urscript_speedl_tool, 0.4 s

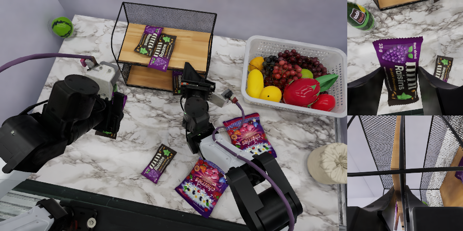R 43 615 376, 17 2 98, 0 100 -2, 12. L -170 547 208, 24 71 66, 94 0 -35, 52. Camera 779, -1 94 33, 100 1 0

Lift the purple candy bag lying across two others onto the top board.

speedl(in_tool([0.000, -0.001, -0.001, 0.00, 0.00, 0.00]), a=5) # right
rq_move(255) # right
speedl(in_tool([0.000, 0.000, 0.000, 0.00, 0.00, 0.00]), a=5) # left
rq_move(196) # left
